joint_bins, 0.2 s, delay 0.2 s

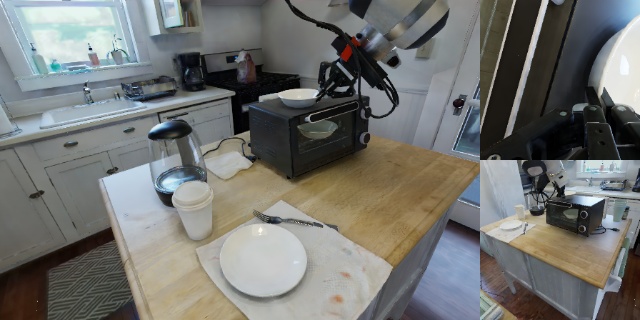R joints -22 17 10 -115 54 162 16, 708 -156 235, 64 15 -75, 73 18 66, 5. Camera 298 463 407, 71 -53 -46, -63 -78 -7

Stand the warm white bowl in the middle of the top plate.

130 125 125 128 124 125 133 0
